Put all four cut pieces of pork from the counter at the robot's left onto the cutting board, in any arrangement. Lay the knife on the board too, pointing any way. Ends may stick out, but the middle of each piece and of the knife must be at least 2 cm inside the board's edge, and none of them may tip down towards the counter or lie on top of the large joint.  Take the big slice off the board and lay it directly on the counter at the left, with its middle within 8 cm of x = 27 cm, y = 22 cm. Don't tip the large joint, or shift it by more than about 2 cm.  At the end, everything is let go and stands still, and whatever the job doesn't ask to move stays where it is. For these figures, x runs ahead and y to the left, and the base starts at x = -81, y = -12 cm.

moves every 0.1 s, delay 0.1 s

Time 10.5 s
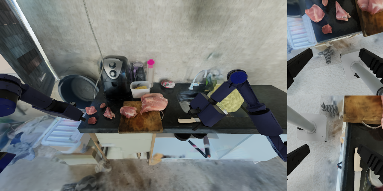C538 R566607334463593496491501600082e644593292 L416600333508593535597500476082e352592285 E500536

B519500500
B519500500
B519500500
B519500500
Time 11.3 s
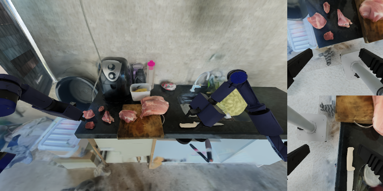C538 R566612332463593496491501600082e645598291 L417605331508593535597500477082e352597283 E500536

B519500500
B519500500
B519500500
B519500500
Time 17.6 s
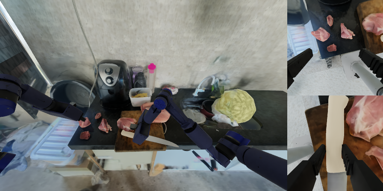C538 R488637321463593507520501598027e585615289 L416607328509593535597500476082e351600280 E500536

R486518499e488509491
R495515498
R500510499500500500514
R500504500500500500513
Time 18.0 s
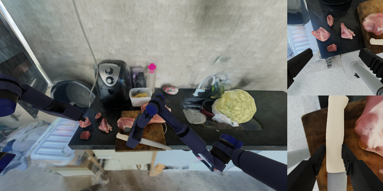C538 R483643320463593507521501598029e580617286 L416607328509593535597500476082e351600280 E500536

R500501500500500500507
hold
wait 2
R504485501 L497513501500498500500
R509470501 L494525502500497500500
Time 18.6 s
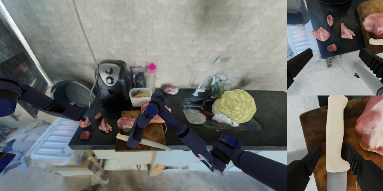C538 R483643320464593507521501598039e581617286 L416608328509593536597500476082e351601279 E500536

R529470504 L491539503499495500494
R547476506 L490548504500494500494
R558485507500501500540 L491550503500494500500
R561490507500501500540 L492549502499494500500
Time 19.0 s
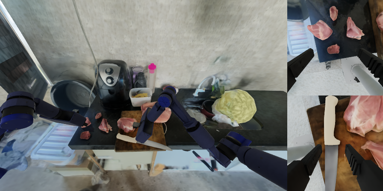C538 R497632321464593507521501598046e589615289 L412624330506593537599500484078e347608271 E500536

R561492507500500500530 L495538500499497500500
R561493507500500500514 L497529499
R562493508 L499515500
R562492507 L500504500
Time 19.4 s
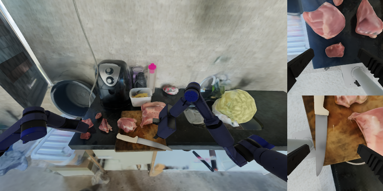C538 R526628325463593507521501598082e610616289 L411639330505593536599499487077e344614263 E500536

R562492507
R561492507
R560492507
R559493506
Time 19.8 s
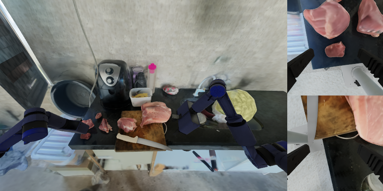C538 R551624329463593507521501598082e629615285 L411639330505593536599499487077e344615263 E500536

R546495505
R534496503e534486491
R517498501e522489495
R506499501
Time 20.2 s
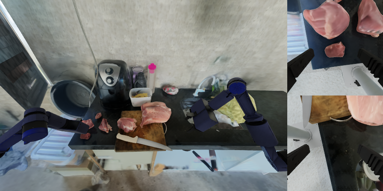C538 R565623330463593507521501598082e641612282 L411639330505593536599499487077e344615262 E500536

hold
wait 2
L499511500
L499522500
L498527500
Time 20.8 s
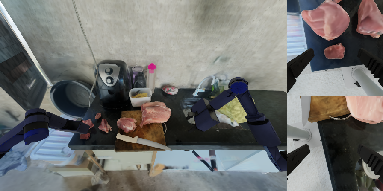C538 R566623330463593507521501598082e642611281 L411641330505593537599499487077e344615261 E500536

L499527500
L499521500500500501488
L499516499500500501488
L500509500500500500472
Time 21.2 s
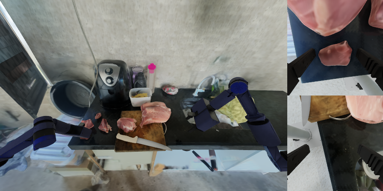C538 R566623330463593507521501598082e642611281 L411651330505593537599500487070e343618257 E500536

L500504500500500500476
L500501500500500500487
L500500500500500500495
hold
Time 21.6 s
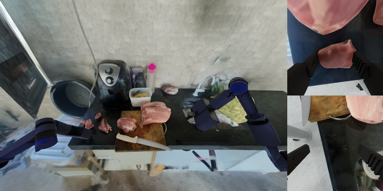C538 R566623330463593507521501598082e642611281 L410652330504593537599500487048e343619256 E500536

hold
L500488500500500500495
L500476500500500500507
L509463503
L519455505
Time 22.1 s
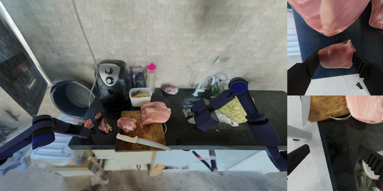C538 R566623330463593507521501598082e642611282 L410647330503593536599501488047e344617260 E500536

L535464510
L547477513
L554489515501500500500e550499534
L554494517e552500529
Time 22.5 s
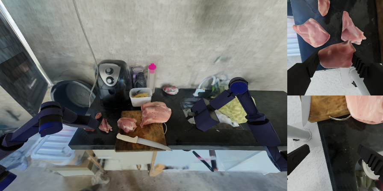C538 R566623330463593507521501598082e642611281 L425634335504593536599501488047e357613275 E500536

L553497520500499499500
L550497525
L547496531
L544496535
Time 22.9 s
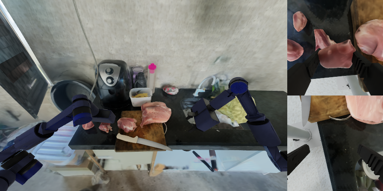C538 R566623330463593507521501598082e642611281 L446634345504593536599500489047e376610286 E500536

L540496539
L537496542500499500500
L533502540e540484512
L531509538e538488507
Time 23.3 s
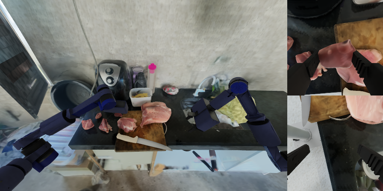C538 R566623330463593507521501598082e642611281 L462633362503593536600500490047e392603293 E500536

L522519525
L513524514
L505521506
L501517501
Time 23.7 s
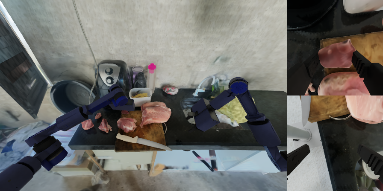C538 R566623330463593507521501598082e642611281 L469641371504593537600500491047e402601294 E500536

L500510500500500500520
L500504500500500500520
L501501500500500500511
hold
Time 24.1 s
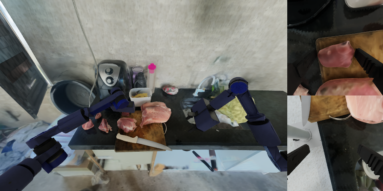C538 R566623330463593507521501598082e642611281 L470644371504593537600500490066e402603294 E500536

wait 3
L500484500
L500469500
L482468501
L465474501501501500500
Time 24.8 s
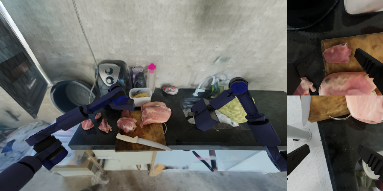C538 R566623330463593507521501598082e642611281 L469637371504593536600500490067e400600295 E500536

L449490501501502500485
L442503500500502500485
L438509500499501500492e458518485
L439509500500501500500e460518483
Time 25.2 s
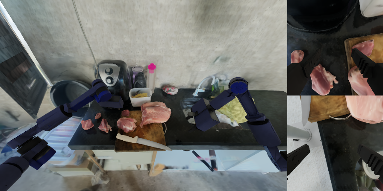C538 R566623330463593507521501598082e642611281 L448633371505593537599500487054e385602292 E500536

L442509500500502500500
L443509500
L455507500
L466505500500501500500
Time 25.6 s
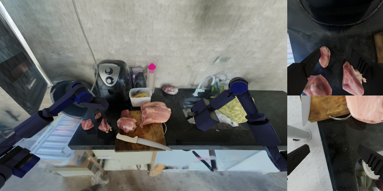C538 R566623330463593507521501598082e642611282 L424636371505593537599500485053e370607286 E500536

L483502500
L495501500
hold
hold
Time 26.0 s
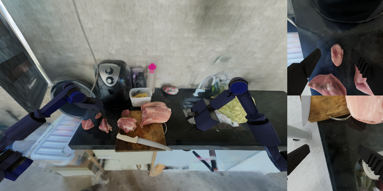C538 R566623330463593507521501598082e642611281 L417637371506593537599500484053e365608283 E500536

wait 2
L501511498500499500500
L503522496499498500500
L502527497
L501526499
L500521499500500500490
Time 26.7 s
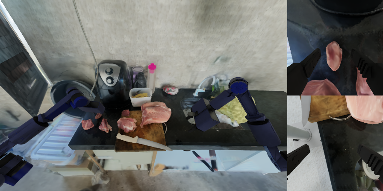C538 R566623330463593507521501598082e642611281 L419645370506593536599500485053e365611281 E500536

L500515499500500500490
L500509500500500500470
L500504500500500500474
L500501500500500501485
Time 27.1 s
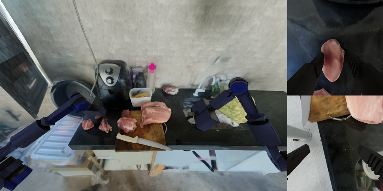C538 R566623330463593507521501598082e642611281 L420651370506593536599499485029e365614279 E500536

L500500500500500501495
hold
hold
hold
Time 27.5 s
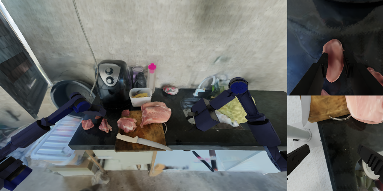C538 R566623330463593507521501598082e642611282 L420651370505593537599500485021e365613279 E500536

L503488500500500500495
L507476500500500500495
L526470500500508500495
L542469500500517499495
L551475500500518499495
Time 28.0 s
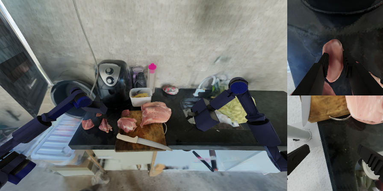C538 R566623330463593507521501598082e642611281 L426643370508593535597500477019e369610283 E500536

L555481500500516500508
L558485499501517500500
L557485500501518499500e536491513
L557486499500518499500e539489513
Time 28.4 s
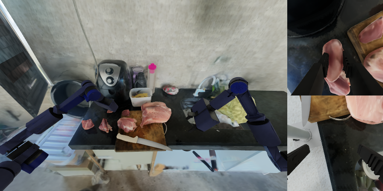C538 R566623330463593507521501598082e642611281 L452634370518593532586500449019e382603291 E500536

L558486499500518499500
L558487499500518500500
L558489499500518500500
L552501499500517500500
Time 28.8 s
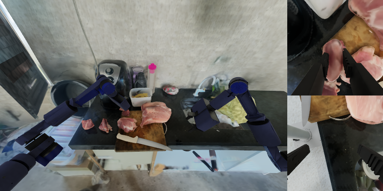C538 R566623330463593507521501598082e642611281 L472630370526593526572500431019e396598296 E500536

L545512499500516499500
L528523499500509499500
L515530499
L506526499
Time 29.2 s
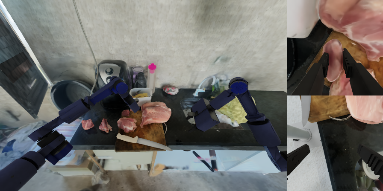C538 R566623330463593507521501598082e642611281 L488636370531593521558499419019e407596297 E500536

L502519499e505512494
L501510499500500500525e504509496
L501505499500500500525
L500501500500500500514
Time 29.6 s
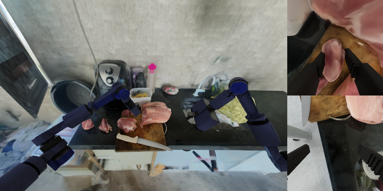C538 R566623330463593507521501598082e642611281 L489643370531593521558499419036e408600295 E500536

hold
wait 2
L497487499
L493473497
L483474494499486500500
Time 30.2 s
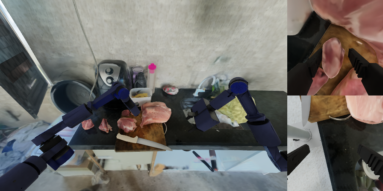C538 R566623330463593507521501598082e642611281 L488640369530593521558499419043e407600295 E500536

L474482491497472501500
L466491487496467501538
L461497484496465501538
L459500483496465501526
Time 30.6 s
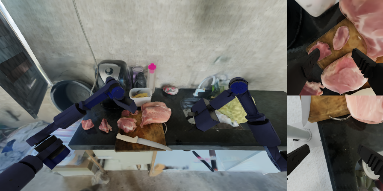C538 R566623330463593507521501598082e642611281 L477633364520594527586496449064e402601294 E500536

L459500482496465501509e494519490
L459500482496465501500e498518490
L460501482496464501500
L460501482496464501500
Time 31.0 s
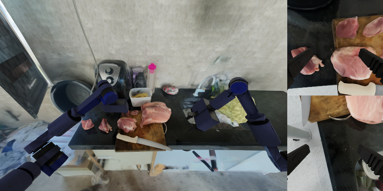C538 R566623330463593507521501598082e642611281 L459633357503596528600496502081e399608291 E500536

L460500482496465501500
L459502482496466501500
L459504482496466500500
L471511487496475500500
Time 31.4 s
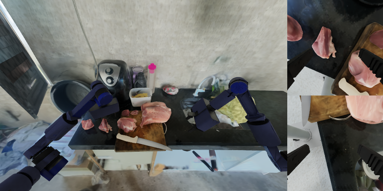C538 R566623330463593507521501598082e642611281 L442633349489597520585499553081e398613288 E500536

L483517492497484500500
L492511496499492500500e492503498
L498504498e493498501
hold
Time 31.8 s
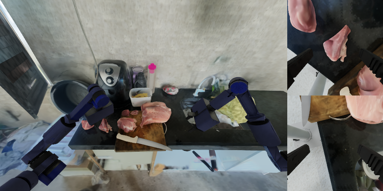C538 R566623330463593507521501598082e642611281 L436638345485598514572501569081e396616286 E500536

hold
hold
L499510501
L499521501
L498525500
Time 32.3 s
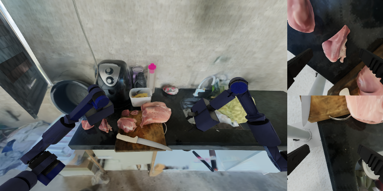C538 R566623330463593507521501598082e642611281 L436640346486598515572500569081e395617285 E500536

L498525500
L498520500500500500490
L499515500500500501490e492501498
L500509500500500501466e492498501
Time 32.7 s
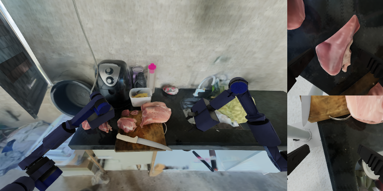C538 R566623330463593507521501598082e642611281 L435649346486598515572500569075e393621282 E500536

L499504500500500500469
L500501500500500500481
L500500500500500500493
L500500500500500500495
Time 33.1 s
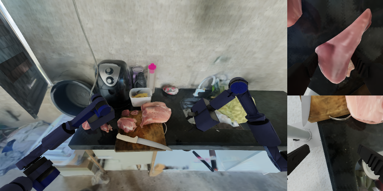C538 R566623330463593507521501598082e642611281 L435651346485598515572501569048e391620282 E500536

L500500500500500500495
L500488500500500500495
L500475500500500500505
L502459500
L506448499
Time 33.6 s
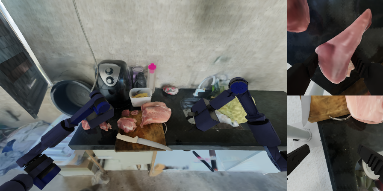C538 R566623330463593507521501598082e642611281 L435642346484598514572502569048e393616285 E500536

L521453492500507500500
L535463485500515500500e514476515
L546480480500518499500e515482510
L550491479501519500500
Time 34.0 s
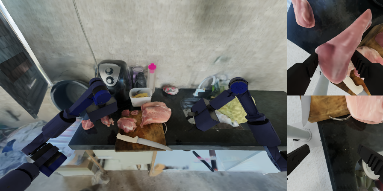C538 R566623330463593507521501598082e642611281 L448626341488598516582501557048e400608291 E500536

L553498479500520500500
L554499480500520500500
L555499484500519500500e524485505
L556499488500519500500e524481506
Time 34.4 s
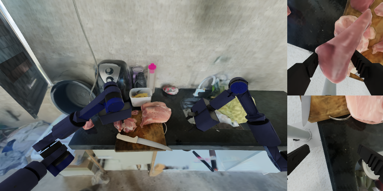C538 R566623330463593507521501598082e642611281 L468626333492598519594501533048e409605292 E500536

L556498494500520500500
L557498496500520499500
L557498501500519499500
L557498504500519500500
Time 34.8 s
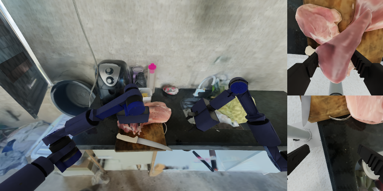C538 R566623330463593507521501598082e642611281 L492626332499598520600500504048e421597294 E500536

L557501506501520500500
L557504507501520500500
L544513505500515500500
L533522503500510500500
